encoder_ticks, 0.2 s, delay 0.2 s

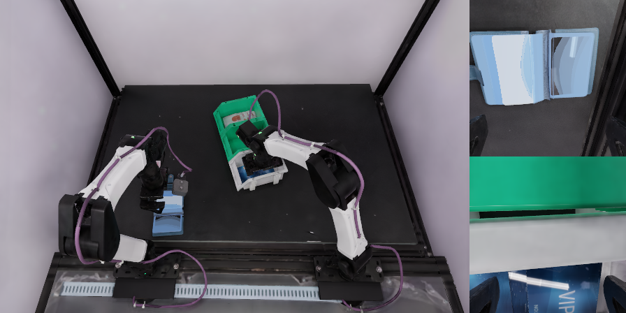R joints 40 121 87 -49 10 22, 345 -57 37, 21 -5 -98, 28 -95 11, 75. L joints -8 81 57 -75 1 78, 188 273 114, -15 0 -99, -99 -6 15, 86. Camera -170 11 970, 51 3 -86, 2 -100 -2
2501,3422,3041,1492,2160,2300,75,1961,2965,2698,1196,2060,2937,86

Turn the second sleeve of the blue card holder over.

2503,3415,3038,1493,2160,2301,76,1961,2965,2698,1196,2060,2937,87
